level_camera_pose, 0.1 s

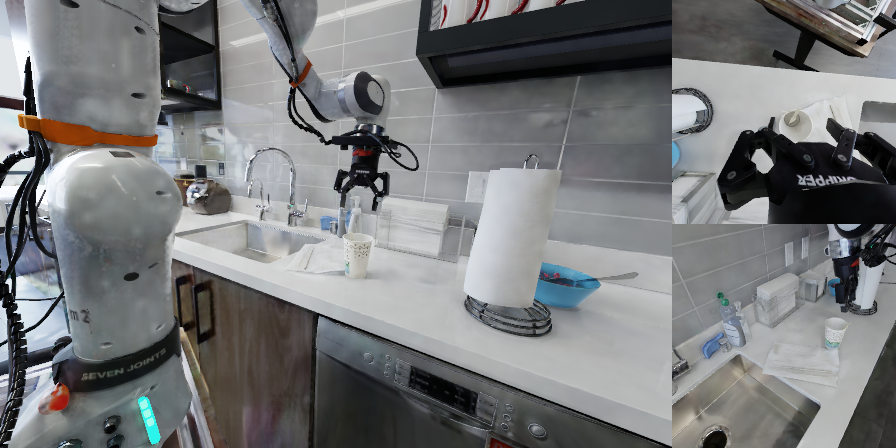R 63 114 692, -11 97 -24, -90 1 44, 88. Camera 313, 1 22 98, 100 -5 0
R516528423489597476410501544088

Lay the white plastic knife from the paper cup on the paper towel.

R516529424488596477411500545088
